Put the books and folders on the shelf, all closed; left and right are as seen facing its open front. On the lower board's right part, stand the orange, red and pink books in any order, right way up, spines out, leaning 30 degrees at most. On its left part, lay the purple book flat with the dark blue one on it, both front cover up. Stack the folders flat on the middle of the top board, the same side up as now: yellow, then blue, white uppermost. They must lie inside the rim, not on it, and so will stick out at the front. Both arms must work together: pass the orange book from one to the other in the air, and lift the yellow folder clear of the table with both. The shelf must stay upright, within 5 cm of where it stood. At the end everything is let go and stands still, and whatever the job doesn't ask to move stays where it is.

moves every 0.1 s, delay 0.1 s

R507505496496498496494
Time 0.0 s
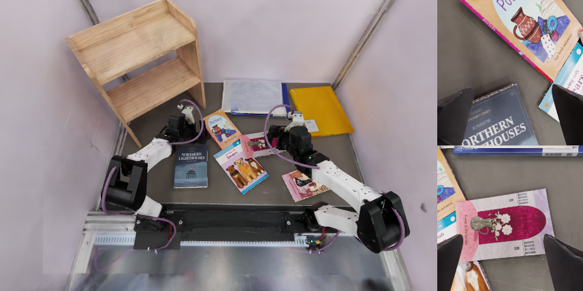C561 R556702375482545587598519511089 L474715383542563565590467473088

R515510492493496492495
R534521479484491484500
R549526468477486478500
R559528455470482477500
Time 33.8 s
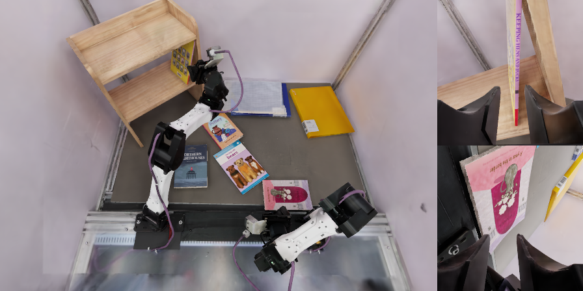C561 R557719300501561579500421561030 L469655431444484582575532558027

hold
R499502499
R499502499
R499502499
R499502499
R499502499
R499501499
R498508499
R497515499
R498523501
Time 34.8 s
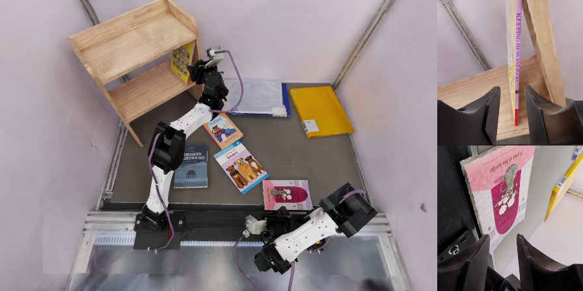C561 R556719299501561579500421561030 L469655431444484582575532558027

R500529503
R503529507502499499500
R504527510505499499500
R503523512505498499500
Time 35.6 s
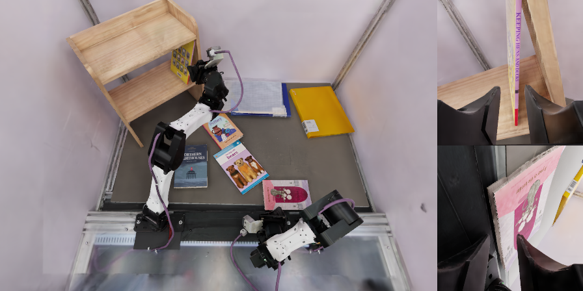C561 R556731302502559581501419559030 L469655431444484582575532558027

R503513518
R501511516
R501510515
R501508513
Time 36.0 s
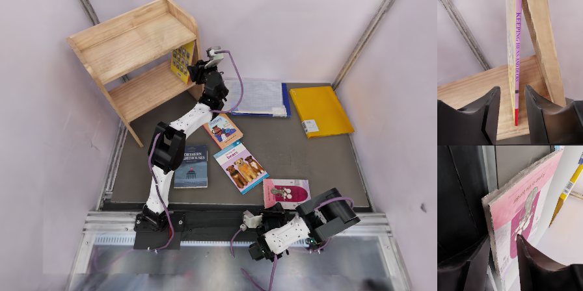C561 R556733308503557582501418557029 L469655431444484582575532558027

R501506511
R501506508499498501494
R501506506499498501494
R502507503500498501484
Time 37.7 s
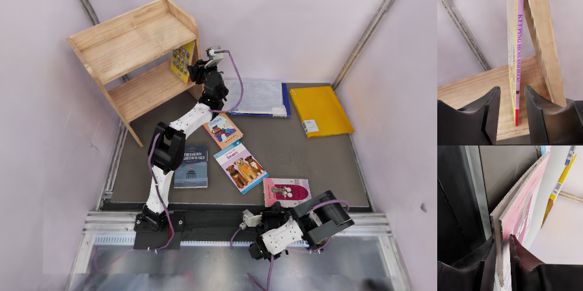C561 R555731310501548588500412548012 L469654431444484582575532558027

R500500500500500500489
R500506500497500501491
R501507498498500501491
R501507499498501501491
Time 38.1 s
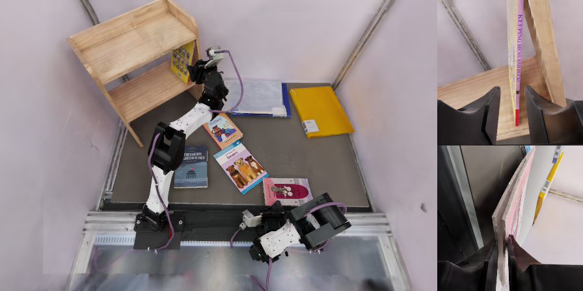C561 R555728310501544590499410544009 L469654431444484582575532558027

R501507499
R502504499499501501491
R502501498500501502491 L501500500
R503492499506501502491
R505484499512501501491
R506469499517500500491
R507457500519500499492
R502458511508503498493
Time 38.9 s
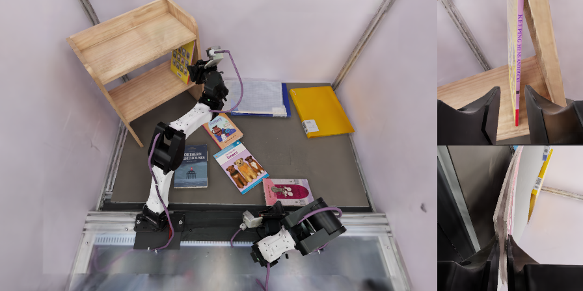C561 R555725310501536593501407536006 L469654431444484582575532558027

R500500500500500500495 L500500500
R500500500500500500495
R501503497501498498495
R503497499502498497495
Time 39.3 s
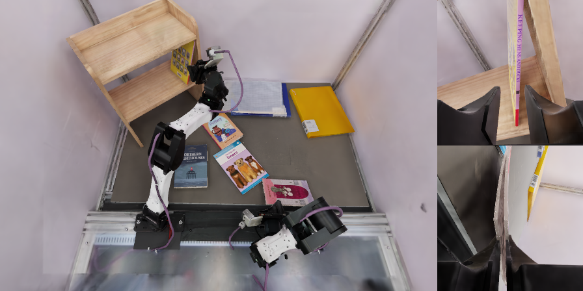C561 R555722310502534594506406534005 L469654431444484582575532558027

R504496501502500497495
R504495501502500497495
R506482502508499495495
R508468504514498492495 L501500500
R505462514507500489495 L506500499500506500500
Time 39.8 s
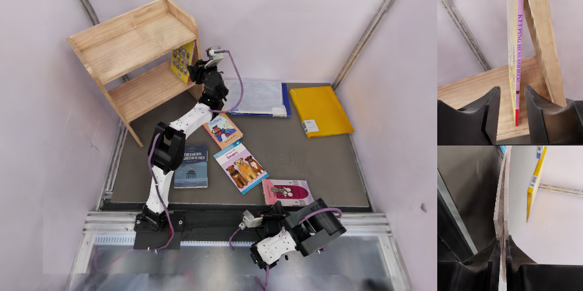C561 R555722309501533595505406533005 L469654431444484582575532558027

R501460525499503487495 L512499498500511499500
R493461537488505491495 L524499496502524494500
R487461545482505494495 L535495495503536489500
R482464548480499499495 L545495493503547482514
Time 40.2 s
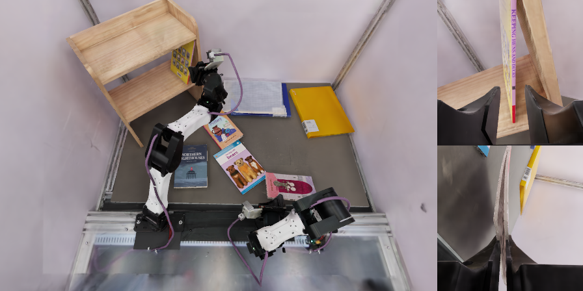C561 R555714315511538592506408538005 L471655429453485587581531549027

R477467549480495502495 L551495493502554476514
R475468552481487507495 L555501491498558471511
R472468553481481512495 L556509489494560469500
R470467553485471516495 L551516483488559469500
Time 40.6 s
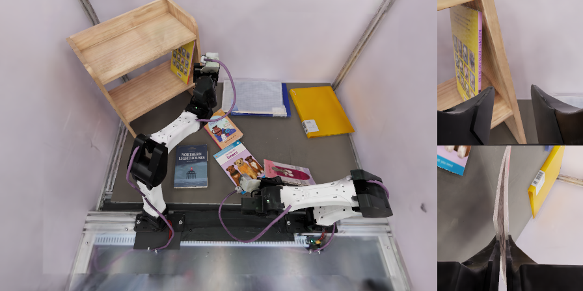C561 R553704331511558581518419556005 L483650425496486599599510506041

R465464554489462520495 L551518477484559469500
R460460553500453521495 L551516467479559469500
R457459551510447521495 L549512459476560469500
R456458544521442517495 L544510450471559471500
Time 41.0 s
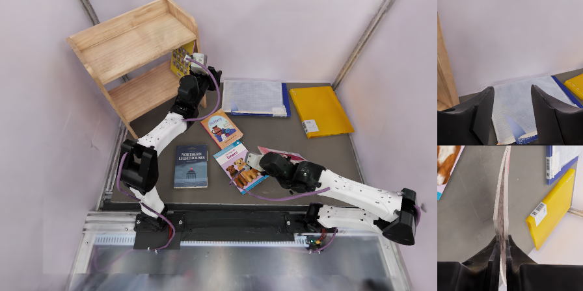C561 R552695347483567572520431569005 L494653420543492590587480456041

R456455539530441516496 L539509444468558473500
R457446533540441513496 L536508439464557477500
R459435528549441513496 L533507437462557480500
R462426519558442510496 L529508440461554485500
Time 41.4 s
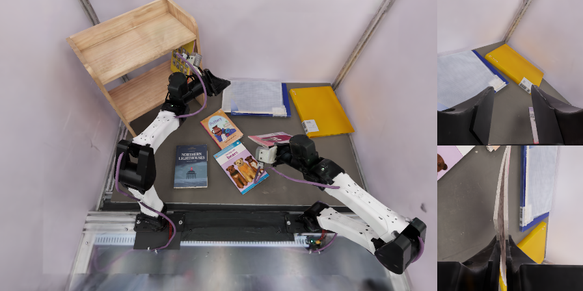C561 R550690359448553567501423563005 L504653406582495558546445430041

R467419512564443508496 L524508444461551490500
R471418501568447504496 L518506452465543494500
R475420492569450501496 L514501459470537497500
R478428482564457499496 L510500470478528499500
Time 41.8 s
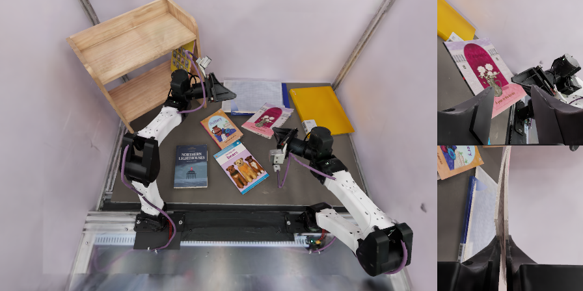C561 R547679367423527557489405531005 L511656392598498520511421440041

R482436477559463497496 L508500478484521500500
R485449474549471497496 L506502488489513500500
R489457477541478498496 L504502496493507500500
R492465481531484499496 L503503503496503500500
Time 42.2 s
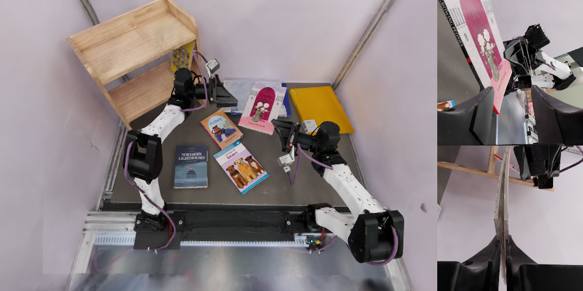C561 R543666367407506536486403481005 L513654382600498497497410456041

R494472484523489499496 L503504506
R496477487518492500496 L503505507
R497479490515494500496 L503505508
R498480491514495500496 L503505507
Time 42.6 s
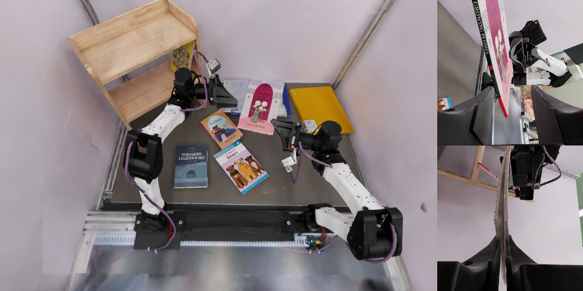C561 R542663364405503530487406469005 L513654382600498495496410457041

R498481492513495500496 L502503504
R499482493511496500496
R499484495509497501496 L500497500
R500488497506499501496 L500497500
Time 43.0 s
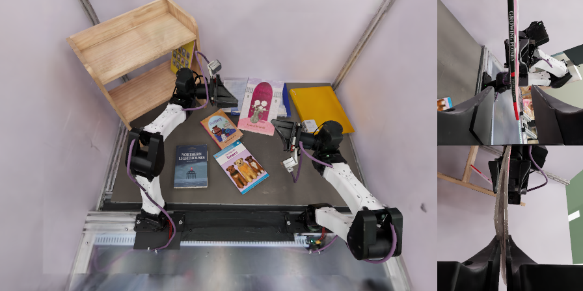C561 R542660363404501526488409461005 L514656383600498494496409459041

R500493498504500501496
R500498500
hold
R501502501
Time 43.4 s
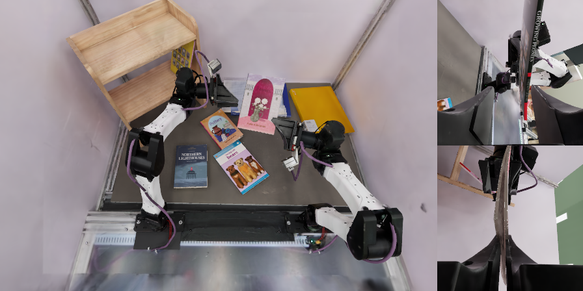C561 R541657362403499525489411455005 L514655383600498494496409459041

R501503501497501500496
R501503501497501500496
R500503501
R500504502497501500496
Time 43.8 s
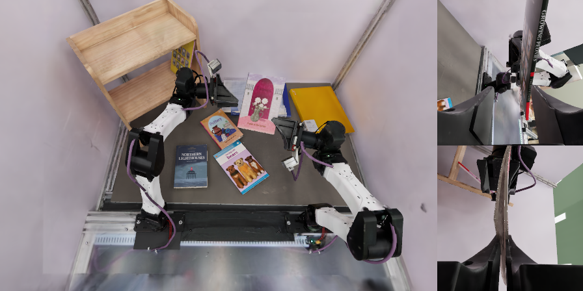C561 R541656362403499525490412454005 L514655383600498494496409459041

R500505501497500500496
R500505502
R500504502
R500504501
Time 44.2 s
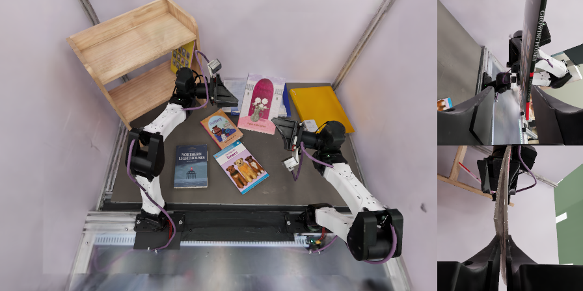C561 R541657362403499525490411455005 L514655383600498494496409459041

R500503501
R500503501
R500502501
R500502501
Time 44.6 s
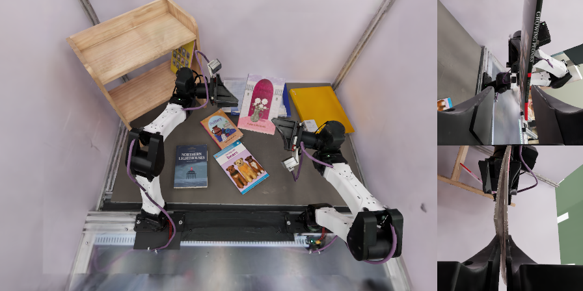C561 R541657362403499525490411456005 L514655383600498494496409459041

hold
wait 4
L502494495501502499500
L504487491502505498500
L515485489502505497500
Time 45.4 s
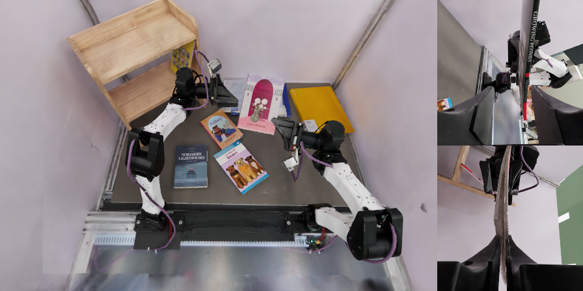C561 R541657362403499525490410457005 L514655383600498494496409458041

L525483488503505497500
L533488490502504498500
L536494495
L525502503498499500482
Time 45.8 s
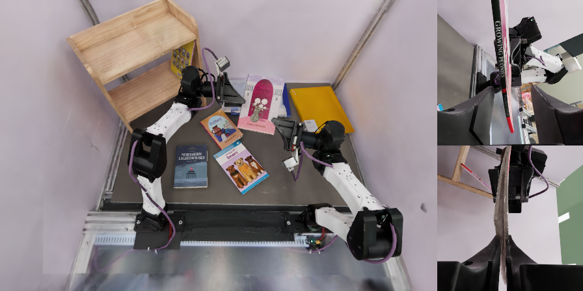C561 R541657362403499525490410457005 L521649378599496487490412454041

L514509509496497501482
L504510511496496501487
L502506508497497501500
L502506507498497501500
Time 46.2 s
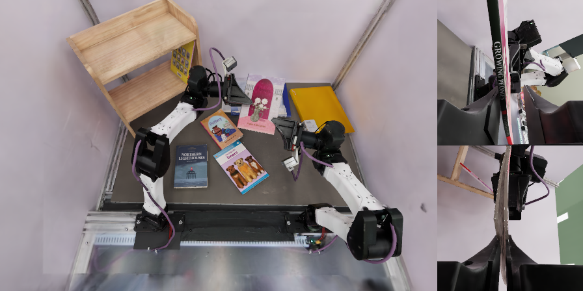C561 R541657362403499525490411456005 L526649377599495487490411455024

L502506507498498501500
L501505506
L501504505499499500476
L500503503499499500476
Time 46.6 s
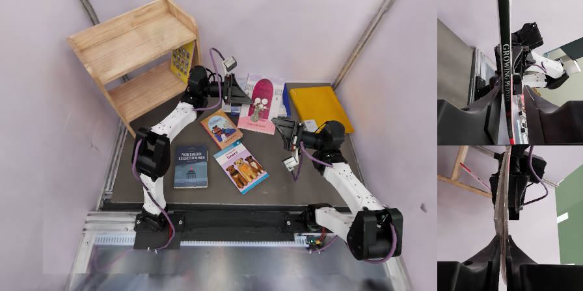C561 R541657362403499525490411456005 L526650378599496488491411456019

L500500502500500500485
L500499501500500500495
L499499501500500500495
L499499500500500500495
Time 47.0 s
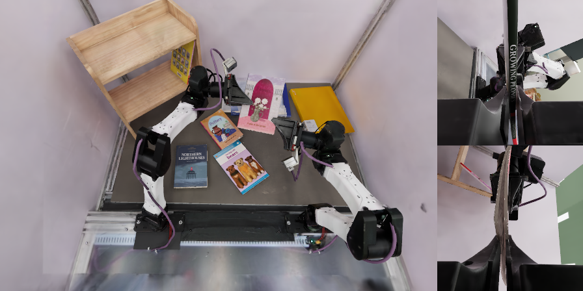C561 R542657362403499525490411456005 L526651379599496489491410457005

R500501500500500500522
R500501500500500500521
R500501500500500500519
hold
